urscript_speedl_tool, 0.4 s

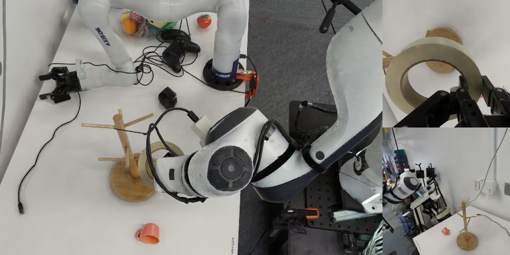R -34 795 351, -28 90 35, 70 43 -57, 22. Camera 1066, 0 85 53, 100 0 0

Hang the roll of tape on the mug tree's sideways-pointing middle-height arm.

speedl(in_tool([-0.111, -0.021, 0.012, 0.16, 0.16, -0.22]), a=5)
rq_move(255)
